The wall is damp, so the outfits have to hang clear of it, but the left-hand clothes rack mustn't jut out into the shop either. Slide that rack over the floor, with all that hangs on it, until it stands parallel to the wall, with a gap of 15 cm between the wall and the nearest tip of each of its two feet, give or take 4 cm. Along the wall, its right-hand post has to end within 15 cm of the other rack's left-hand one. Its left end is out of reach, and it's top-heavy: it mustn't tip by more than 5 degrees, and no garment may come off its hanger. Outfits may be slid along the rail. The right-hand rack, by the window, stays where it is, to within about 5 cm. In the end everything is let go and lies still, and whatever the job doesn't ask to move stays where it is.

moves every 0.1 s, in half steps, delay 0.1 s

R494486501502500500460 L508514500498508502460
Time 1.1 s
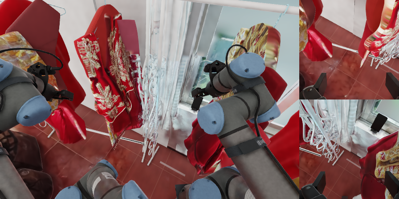C548 R567626369497589546600499508088 L398624361496587549600501507087

R486472503502502500460 L515528501499516506460
R473446507504504501460 L527556503496532513460
R465434511506506501460 L535570503497540515475
R456418515510506500460 L548592505494552520492
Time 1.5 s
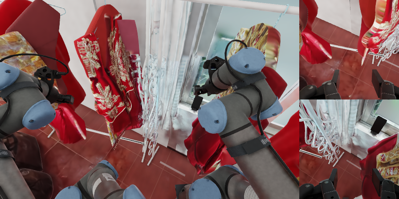C548 R563618370498588548600500506045 L402632362499588548599507490046

R450414518512506500462 L552602506494554520500
R445410521512506500477 L557614509492558522500
R441412524514506499492 L557616509492558522500
R440414526514506499500 L562622512492558524500
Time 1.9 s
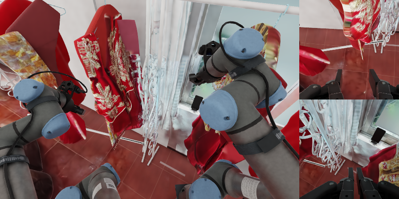C548 R554602374500584555600499502007 L412652363503590543588518456043

R438416528516506501500 L562626514494556524500
R437418531516506501500 L567632518494556524500
R435418533516506499500 L565634518492554522500
R436420535516506499500 L567636520492552522500
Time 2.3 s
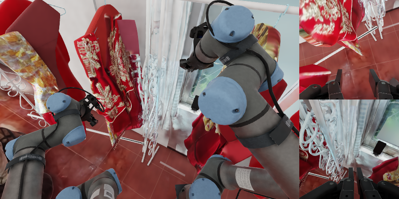C548 R543587379502577563600499498007 L423675366504592539564527428043

R434422537516504499500 L565636522492548522500
R434426539518504500500 L564636524494546522500
R433426542518504499500 L562636525494542522500
R432430546518506499500 L560638527494538520500
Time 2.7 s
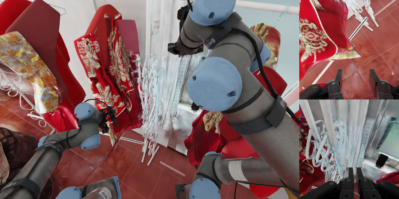C548 R531574386504570571600499495007 L435699370502594534536531412043

R432430548518506499500 L560638527496536519500
R433434552518506500500 L559638529496534519500
R433434552520504500500 L556638528496532519500
R432438558520504498500 L555638532495528517500
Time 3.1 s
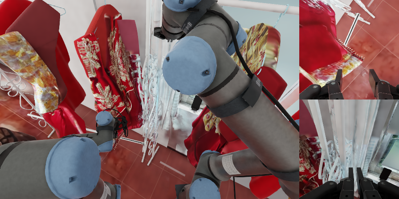C548 R519561395507561579600499491007 L446724375498595531513531406043

R430438560520504498500 L551638533495526517500
R433444566518504499500 L550640535497522517500
R434446568518504499500 L547642534498520519500
R440454577516504499500 L544642536497516517500
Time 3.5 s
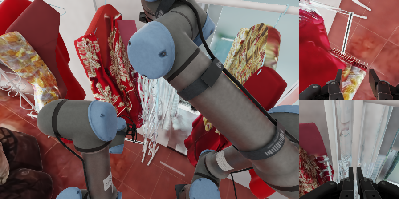C548 R507551406510551585599499489007 L455749382492595530495530405043

R443458582516504499500 L542642537497516517500
R455470580512504500500 L536642538499512515500
R462478577510502498500 L534646536499512516500
R476488566 L526646538499508516500
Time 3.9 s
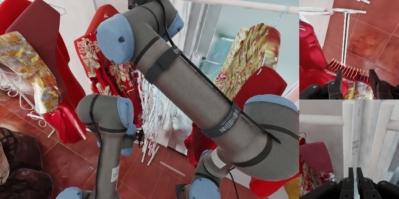C548 R498545421512544589599500486007 L462775388485594530484527405043

R483496558504500499500 L524646540499506516500
R492500540 L516644542501504514500
R494502530 L514646542501502514500
R499500515 L507646546501502514500
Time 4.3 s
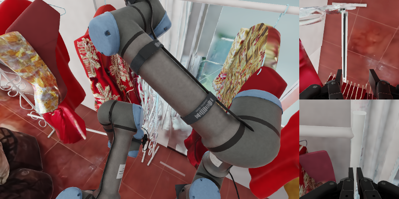C548 R495544429512542590599500486007 L465801396477592530479526406043

R499500506 L503646548501500514500
L495630548502500512500
L494616544502498510500
L494590542502498508500
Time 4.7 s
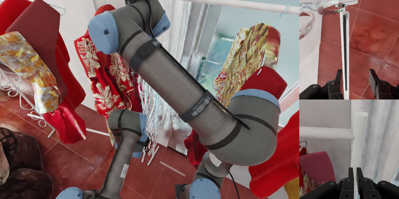C548 R495544430512542590599500486007 L465825405470590532477525406043

L494576542499498506500
L496550533
L497536525
L498516513
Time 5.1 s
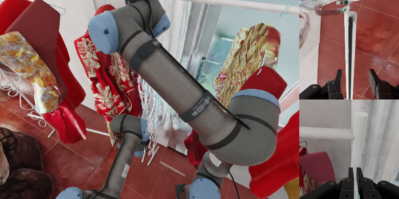C548 R495544430512542590599500486007 L465835411467589531477525406043

L497508505
hold
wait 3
R501506506 L499514504500502500500
R502510512 L500526510498506502500
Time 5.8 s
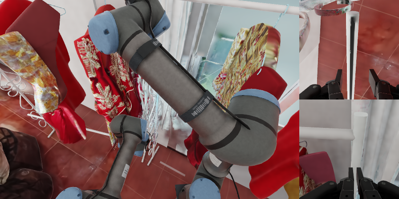C548 R495544430512542590599500486007 L465836412467589531477524406043

R506520519 L498544519496508503500
R507524523 L496554521497510505500
R509528527 L490560520496510503500
R507526527 L487560519496512503500
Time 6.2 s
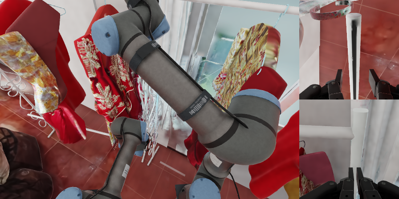C548 R497548434512542590599500486007 L464845416467589532471522407043

R509526525 L485552517496510503500
R507526525 L487546515497510505500
R508522521 L489534508496506503500
R506520519 L489528506
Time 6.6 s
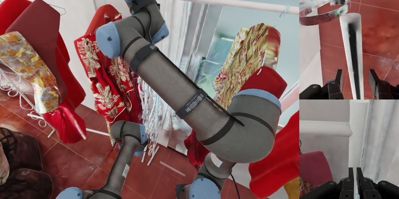C548 R498552438512542590599500486007 L462853419467589532465520409043

R505514513 L494516499
R502512510 L495508497
R501506504 L499502494
R500506502 L499500496
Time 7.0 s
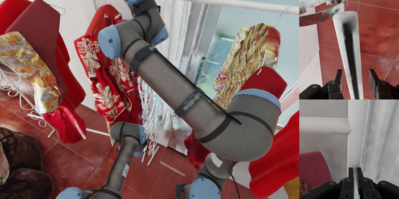C548 R499553440512542590599500486007 L461855418468589531465519408043

hold
L499500496
L500500498
hold
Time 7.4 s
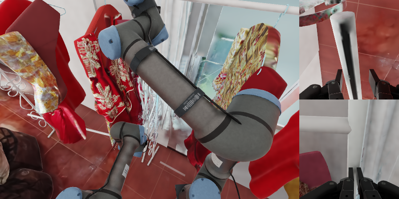C548 R499554440512542590599500486007 L460855418468589531465519408043

L500500498
L500502498
L499502496
L499502496
L499502496
L499504494
L499504494
L499504494
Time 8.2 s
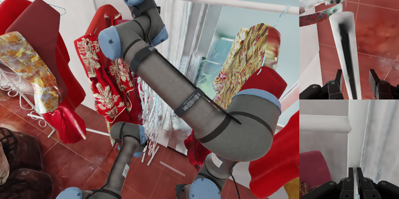C548 R499554440512542590599500486007 L460855418468589532465520409043

L498504492
L498504492
L498504490
L498504490
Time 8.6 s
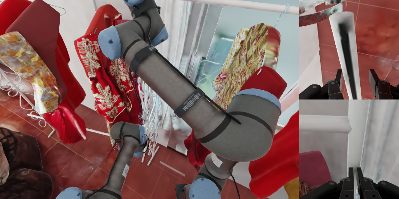C548 R499554440512542590599500486007 L460855418468589532465520409043

R500498498 L498504490
R499498496 L498504490
R499500496 L496504491
R499498496 L496504489
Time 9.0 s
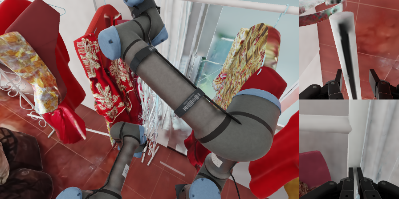C548 R499554440512542590599500486007 L460855417468589532465520409044

R499500496 L498504488
R499498494 L498504488
R501498494 L498504488
R499498494 L495504487
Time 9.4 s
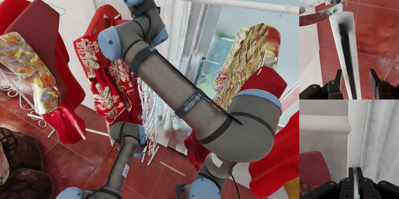C548 R499554439512542590599500486007 L460855417468589532465520409044

R499498494 L495504487
R499500494 L495506487
R499500494 L498506488
R499500494 L497506486
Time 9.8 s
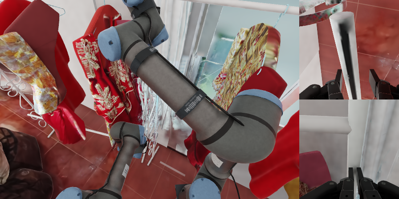C548 R498554438512542590599500486007 L460855416468589532465521409044

R498498492 L495506487
R500498492 L495506485
R499498494 L495506485
R499500494 L495506485
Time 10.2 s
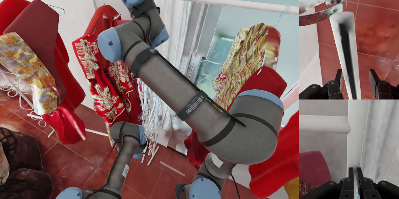C548 R498554437512542590599500486007 L460855415468589533465521409044

R499500494 L495506485
R498500492 L497506484
R499498494 L497506484
R499500494 L497506484
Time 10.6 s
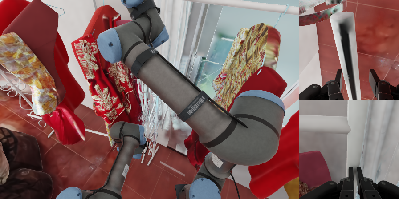C548 R498554436512542590599500486007 L459855414468589533465521409044

R499500494 L495506485
R499500494 L495506485
R499498494 L495506485
R501498494 L495506485
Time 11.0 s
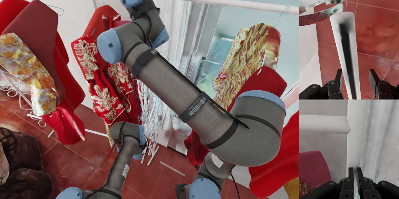C548 R498554435512542590599500486007 L459855413468589533465521409044

R500498492 L497506484
R501500494 L497506484
R499500494 L497506484
R499500494 L495506483
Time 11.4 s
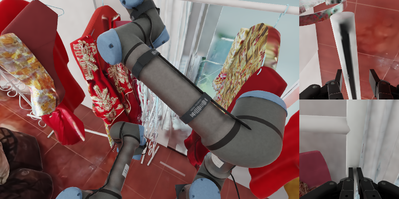C548 R498554434512542590599500486007 L459855413468589533465521409044

R499498494 L495508485
R499498494 L497508484
R499500494 L497508484
R498500492 L495508483
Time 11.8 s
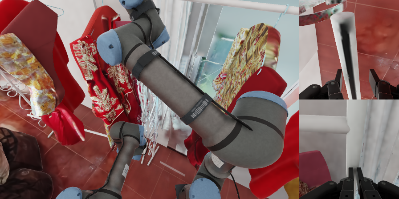C548 R497554433512542590599500486007 L459855412468589533465521409044

R499500494 L495508483
R499498494 L495508483
R499498494 L495508483
R498498492 L494508481
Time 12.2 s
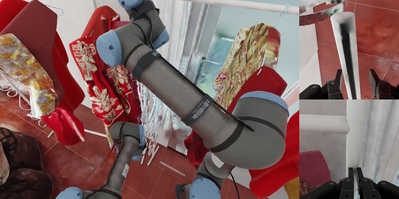C548 R497554432512542590599500487007 L458855411468589533465521409044

R501500494 L494508481
R501500494 L494508481
R499500494 L497508482
R499498494 L497508482
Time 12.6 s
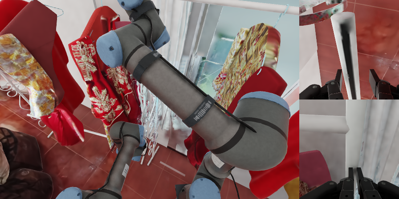C548 R497554431512542590599500486007 L458855410468589533465521409044

R499498494 L497508482
R501500494 L494508481
R500500500 L500500500500500500500
R500500500 L500500500
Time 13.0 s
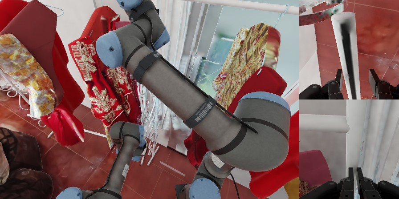C548 R497554430512542590599500486007 L458855409468589533465521409044

L501500506
L501498504
hold
hold
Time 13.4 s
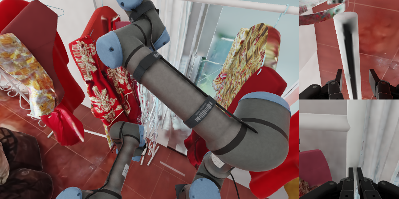C548 R497554431512542590599500486007 L458855410468589533465521409043

hold
hold
L501498504498500500500
R500500498 L501498506496500503500
R499500496 L503498507
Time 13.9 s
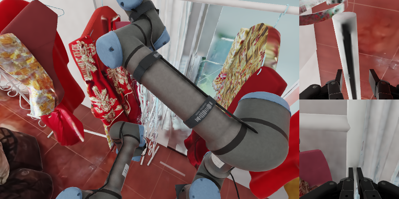C548 R497554431512542590599500486007 L458855410468589532465520408043

R499500494 L503498507
R499502496 L503498507
R499502496 L502498508
L501498506
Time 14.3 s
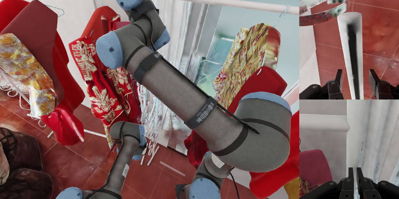C548 R497554430512542590599500486007 L458855411467589531465519408043

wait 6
R499500504 L500500498
R499500506 L499502496
R498500511 L499504496500502498500
R498500511 L499504496
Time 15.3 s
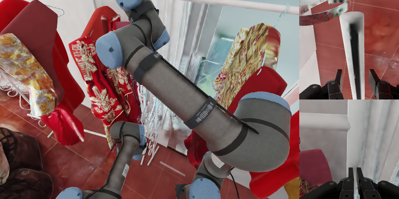C548 R497554430512542590599500486007 L459854411467589531464519409043

R498498509 L499506494
R499498506 L498506492
R499498504 L498506490
L498504492
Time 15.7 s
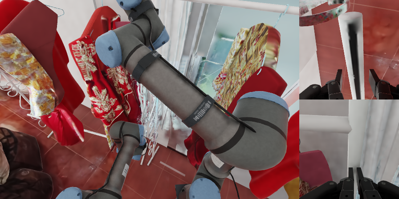C548 R497554432513542590599500486007 L458855411468589532464519409043

L498504492
L498504492
L498504492
L499504494
